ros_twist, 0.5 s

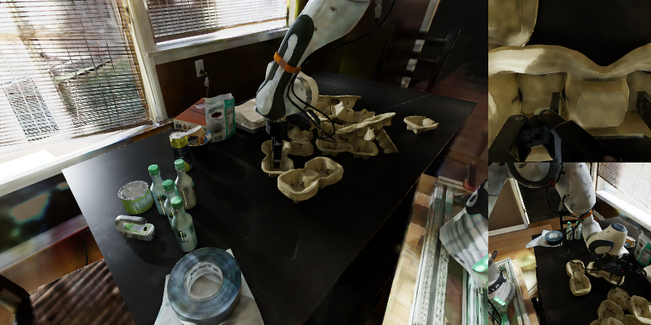R 554 -143 24, -1 1 -100, -54 84 2, 77. Camera 199 506 540, 50 -64 -58, -80 -59 -4

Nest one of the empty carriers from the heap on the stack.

twist: {linear: {x: 0.000, y: 0.000, z: 0.001}, angular: {x: 0.00, y: -0.01, z: 0.00}}
gripper: {position: 0.037}
